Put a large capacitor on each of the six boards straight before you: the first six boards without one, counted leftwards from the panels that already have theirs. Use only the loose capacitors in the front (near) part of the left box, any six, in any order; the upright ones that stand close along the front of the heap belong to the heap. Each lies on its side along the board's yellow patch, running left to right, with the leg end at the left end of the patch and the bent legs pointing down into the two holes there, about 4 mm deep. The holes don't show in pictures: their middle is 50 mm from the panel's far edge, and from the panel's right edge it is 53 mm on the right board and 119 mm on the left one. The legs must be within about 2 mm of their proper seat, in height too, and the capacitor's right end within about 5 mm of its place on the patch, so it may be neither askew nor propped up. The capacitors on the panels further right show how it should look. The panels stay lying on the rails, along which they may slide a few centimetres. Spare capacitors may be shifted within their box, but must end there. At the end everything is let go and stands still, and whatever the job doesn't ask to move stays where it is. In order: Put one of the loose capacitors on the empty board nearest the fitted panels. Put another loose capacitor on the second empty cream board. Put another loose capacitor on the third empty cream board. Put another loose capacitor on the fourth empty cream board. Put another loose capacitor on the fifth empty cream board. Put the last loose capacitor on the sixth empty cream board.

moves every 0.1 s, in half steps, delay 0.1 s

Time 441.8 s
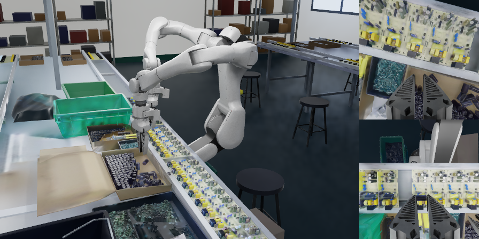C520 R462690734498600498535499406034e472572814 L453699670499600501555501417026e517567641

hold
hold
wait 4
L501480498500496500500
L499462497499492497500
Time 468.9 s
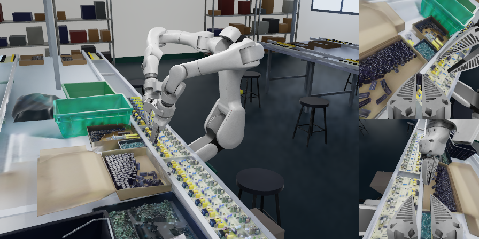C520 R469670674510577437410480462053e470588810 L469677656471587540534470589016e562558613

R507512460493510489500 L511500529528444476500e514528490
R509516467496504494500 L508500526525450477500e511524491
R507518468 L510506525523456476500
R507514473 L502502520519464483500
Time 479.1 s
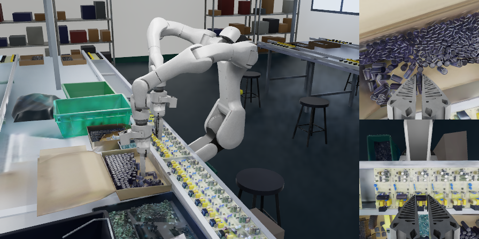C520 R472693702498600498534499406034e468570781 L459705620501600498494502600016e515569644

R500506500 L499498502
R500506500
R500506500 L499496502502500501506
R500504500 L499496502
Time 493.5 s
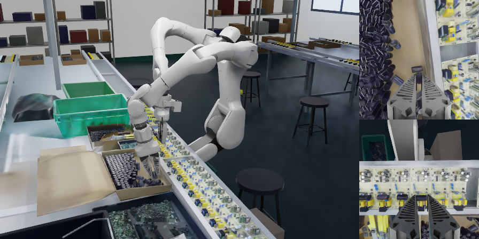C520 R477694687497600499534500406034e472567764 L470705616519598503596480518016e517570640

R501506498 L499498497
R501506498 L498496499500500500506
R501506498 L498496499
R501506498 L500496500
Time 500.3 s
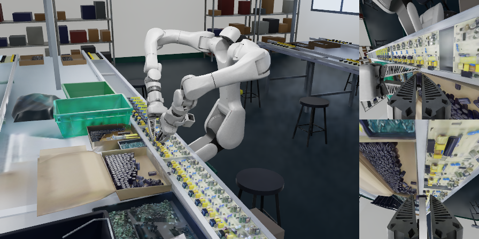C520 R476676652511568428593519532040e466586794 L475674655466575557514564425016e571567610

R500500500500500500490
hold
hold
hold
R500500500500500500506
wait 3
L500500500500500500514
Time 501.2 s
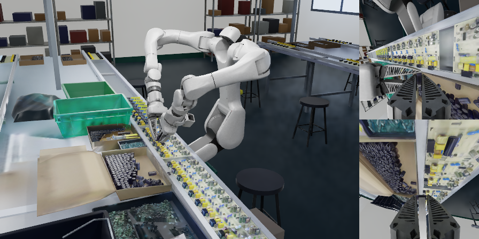C520 R476676652511568428593519532034e466586794 L475674655466575557514564425016e571567610

L500500500500500500511
L500500500500500500506
hold
hold
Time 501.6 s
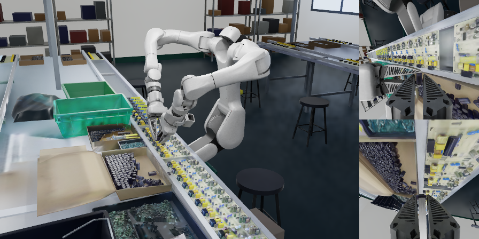C520 R476676652511568428593519532034e466586794 L475674655466575557514564425026e571567610

hold
L503494497
L505490493
L508484488
L508480484
R500496506505504493500 L507480479496500499500
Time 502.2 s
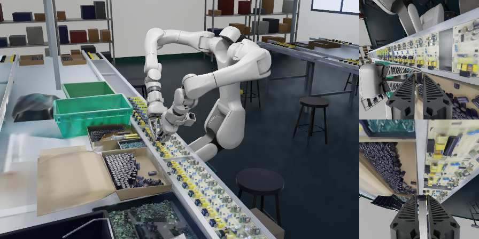C520 R476676652511568428593519532034e466585793 L477671653466574558514565425026e572566610

R499492510509508486500 L509480475491500495500
R495490513518514479500 L502488471486500493500e484464509
R495492513523520470500 L493494470482500490500e468454514
R499496515531526464500 L475492462476500490500
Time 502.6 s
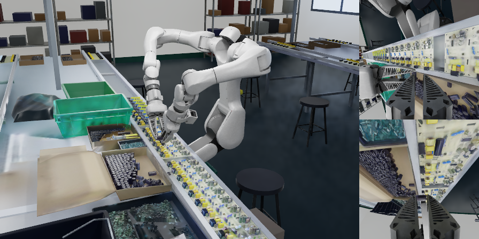C520 R477675654516573434597500523034e466583789 L478670648471581551519557420026e570562611

R500500517537530460500 L478502460475500487500
R502500518541532461500 L485520459474500484500
R502500518542534464500 L480524459474500484500
R507502517543536468500 L477530458472498484500
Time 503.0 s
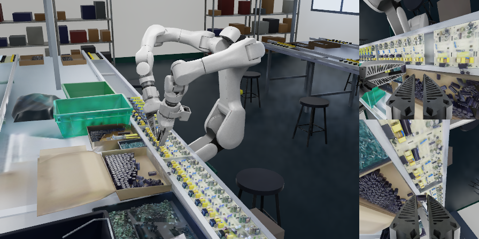C520 R478675658525584451595469495034e468580777 L474673640479591536524540412026e558555616

R507504517546538472500e525504405 L478536459472498484500
R510506520546542478500e531502405 L479540463474500484500
R516510520546544482500 L480542466476500485500
R508514526546546495500 L483542471477500486500
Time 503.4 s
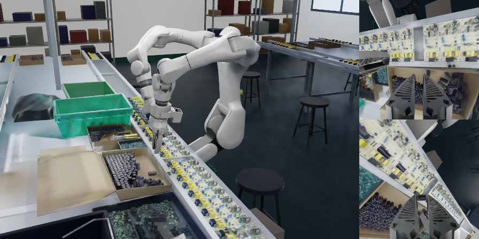C520 R480677663529591470580460455034e472578761 L470681631489598518529520406026e544552623

R508510520545548505500 L483542475481500487500
R505512523542556514500 L488542481483500488500
R500514523541562523500 L491542484484500490500
R502518530535560527500 L493540491488500492500
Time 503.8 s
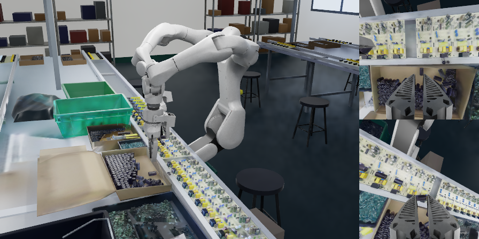C520 R482680666517598487558479422034e477570753 L467688627497600506530506405026e532554629

R502518526526552530500e526448481 L496538494491498495500
R503524522515536524500e513480488 L499536497495500496500
R513530517510526514500 L499532502
R509524511504512508500 L499528502
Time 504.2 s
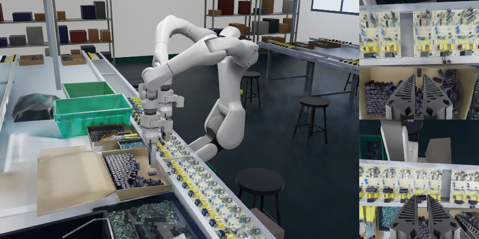C520 R483685671499600498535499406034e480562751 L467695626500600502531502405026e527558632

R508516503 L498524499
R503510499e489524507 L498514499
R500508500e485530507 L498506499
R509508499 L496502499
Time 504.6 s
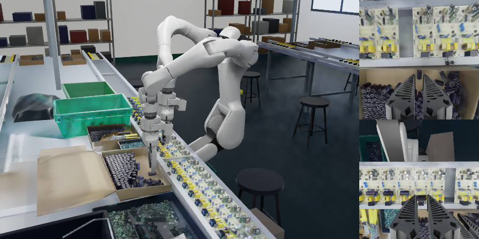C520 R483687671497600499534500406034e480564750 L467698626500600502531502405026e526560632

R504508499
R503506497
R503506497
R501506496e492524504
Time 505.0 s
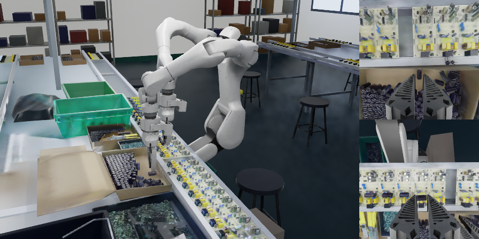C520 R483689672497600499534500406034e479566751 L467698626500600502531502405026e526560632

R501506496e490526505
R505508498
R505508498
R503502497
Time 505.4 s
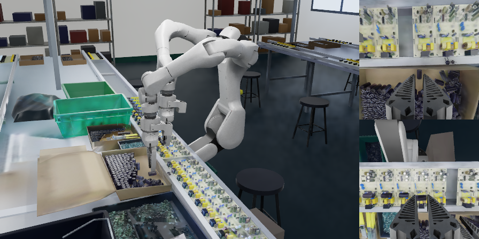C520 R483690672497600499534500406034e478569751 L467698626500600502531502405026e526560632

R501500496
R501498496
R501498496
R501498496
R501498496
R501500496
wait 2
R499502496500504500500 L500504500
R499504496 L502510501
R501506498501506498500 L502512501
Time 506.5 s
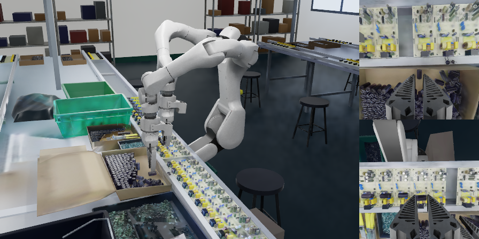C520 R483690671497600498533499406034e478570751 L467699626499600501531502405026e526560632

R500506500 L502510501
R499508502 L502510501
R501508503 L502510501
R499510502e495520502 L502512501
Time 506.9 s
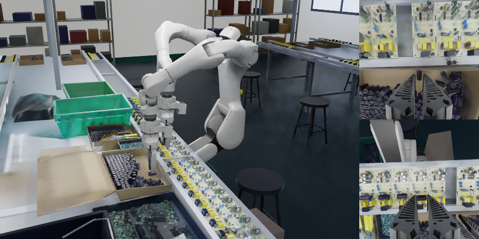C520 R484691670498600498532499405034e478571751 L467701626499600502531502405026e526561632

R499508504e494520504 L502510501
R501508504 L502510501
R499506504 L500510500
R501506504 L500512500
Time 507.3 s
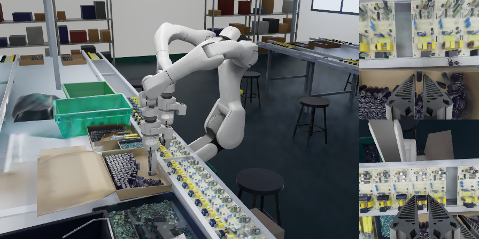C520 R483692670498600498531499405034e477573751 L467702626499600502531502405026e525562632

R499504504 L500508500
R499502504 L500508500
L500510500
L502506501
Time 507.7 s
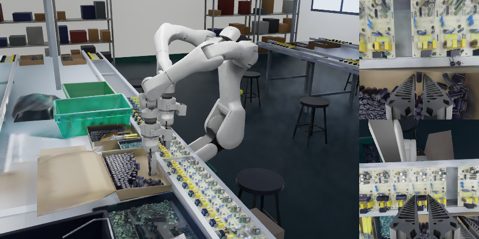C520 R483693670498600498531499405034e477574751 L467704626499600502531502405026e525564633

hold
hold
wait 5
R499502502 L500500500500500500485
R499502504 L500500500500500500485
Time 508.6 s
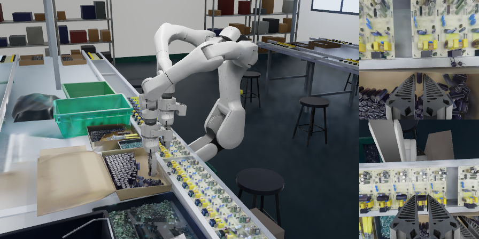C520 R483693671498600499531499405034e477574751 L467705626500600502530502405018e524564633

R499504504 L500500500500500500494
R497504501
R498504499
R498506499 L500498500
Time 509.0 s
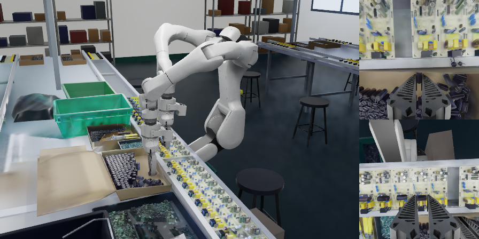C520 R483693671498600499531500405034e477574751 L467705626500600502530502405016e524564633

R499506497 L500498500500500500506
R499506497 L500496500
R499508497 L500496500
R500500500 L500500500
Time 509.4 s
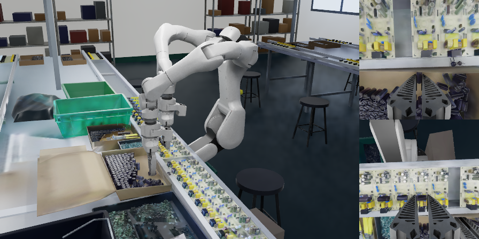C520 R483694672498600499531500405034e477574752 L467704626499600502530502405016e525564633

L500500500
R501490498
R501490498
R499492496
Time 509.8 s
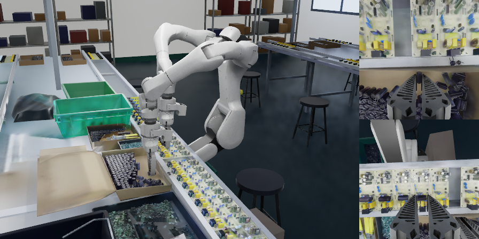C520 R483693673498600499531500405034e477573752 L467704625499600501531502405016e525564633

R504494495
R504494495
R504496495
R504496495
R503486491
R505476487
R501482490
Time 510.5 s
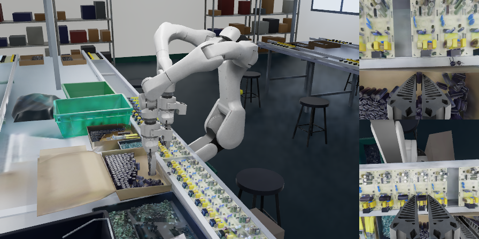C520 R483691671498600499531500405034e477573752 L467704626499600502530502405016e524564633

R501494496
hold
hold
hold
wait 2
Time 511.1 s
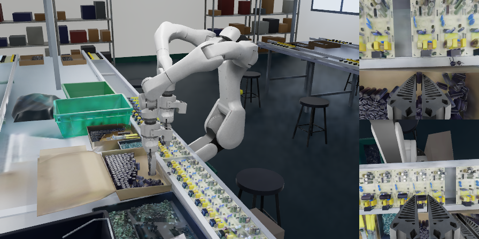C520 R484690671498600499531500405034e477572752 L467704626499600502530502405016e524564633

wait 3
R500504500
R500508500
R500508500
R498512499
R498514499
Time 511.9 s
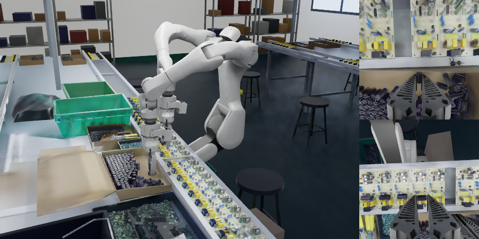C520 R484690670498600499531499405034e477572751 L467704626499600502530502405016e524564633

R497512501
R497512503
R495512502
R497510503
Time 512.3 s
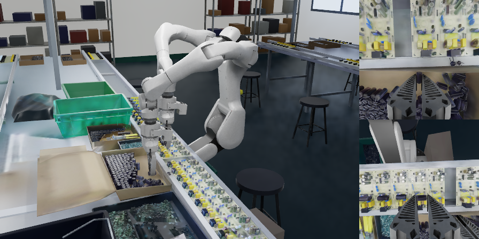C520 R484692670498600499531499405034e477573751 L467704626499600502530502405016e524564633

R497508503
R496506505
R496506505
R496506505
R497504501
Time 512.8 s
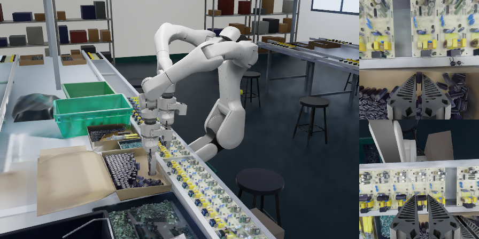C520 R484692670498600499531499405034e477574751 L467704626499600502530502405016e524564633

hold
hold
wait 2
R497500503
R494502504
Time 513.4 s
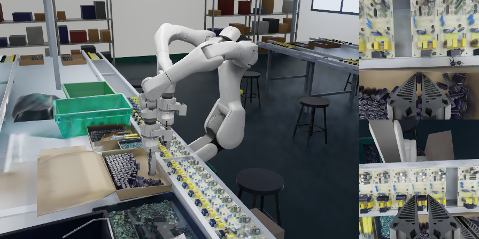C520 R483693670498600499531499405034e477574751 L467704626499600502530502405016e524564633

R497504503
R499504502
hold
hold
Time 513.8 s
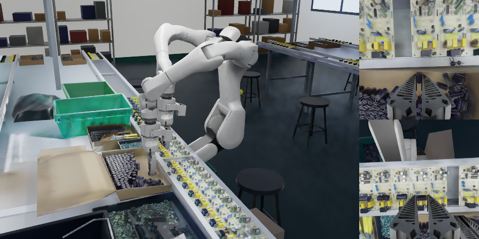C520 R483693671498600499531500405034e477574751 L467704626499600502530502405016e524564633

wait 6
R502502501
hold
R502504501
R502504501
R502506501
R500506500
R500506500
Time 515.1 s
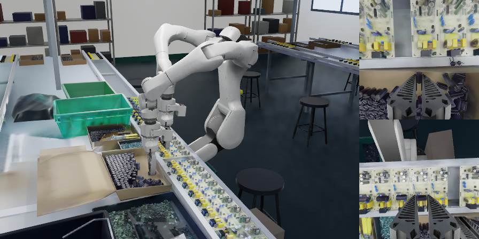C520 R483694671498600499531499405034e477574751 L467704626499600502530502405016e524564633

hold
R498504499
R499504497e497512501
R499504497e497514501
